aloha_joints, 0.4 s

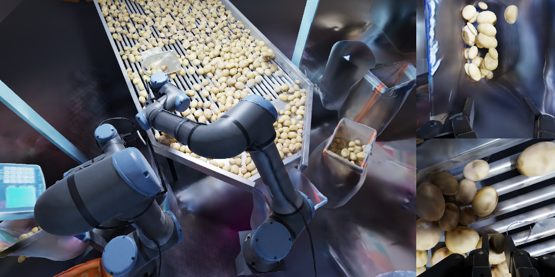R joints -50 -128 -78 -65 90 -51, 631 104 76, 0 -1 -100, 100 1 0, 19. L joints -63 -93 -135 -42 90 9, 399 308 45, 0 0 -100, 30 -96 0, 55. Camera -132 -37 1064, 55 -4 -83, -9 -100 -1
[-1.097, -1.619, -2.361, -0.728, 1.574, 0.165, 0.62, -0.875, -2.233, -1.362, -1.128, 1.570, -0.893, 0.22]

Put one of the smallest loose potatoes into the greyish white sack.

[-1.097, -1.619, -2.361, -0.728, 1.574, 0.165, 0.63, -0.986, -2.056, -1.515, -1.147, 1.575, -0.912, 0.01]
